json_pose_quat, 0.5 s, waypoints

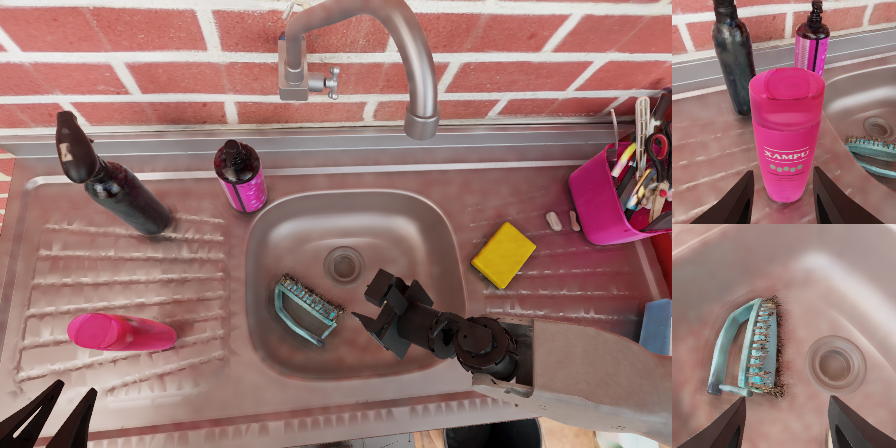R 408 -35 46, 42 54 -73, 77 -63 -3, 48. L 324 327 194, 87 -32 -37, -34 -94 1, 36. Camera 349 82 662, 30 -13 -94, -10 -99 10
{"right": {"position": [0.408, -0.035, 0.046], "rotation": [0.171, -0.843, -0.393, -0.326], "gripper": 0.048}, "left": {"position": [0.324, 0.327, 0.194], "rotation": [0.099, 0.817, -0.141, 0.551], "gripper": 0.036}}

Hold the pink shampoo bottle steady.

{"right": {"position": [0.388, 0.039, 0.079], "rotation": [0.238, -0.782, -0.414, -0.401], "gripper": 0.054}, "left": {"position": [0.334, 0.322, 0.197], "rotation": [0.100, 0.816, -0.144, 0.551], "gripper": 0.001}}
